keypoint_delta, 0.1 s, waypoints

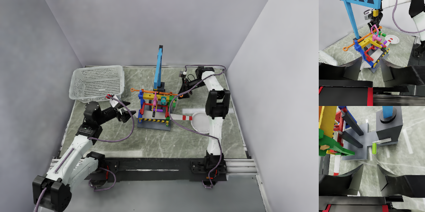R 153 859 589, -87 48 -9, 9 35 93, 45. L -133 714 406, 81 11 57, 57 -1 -82, 61. Camera 952, 2 86 50, 100 -2 0

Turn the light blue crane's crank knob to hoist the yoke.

R513502500499496495502504501 L500500500498501503504500496
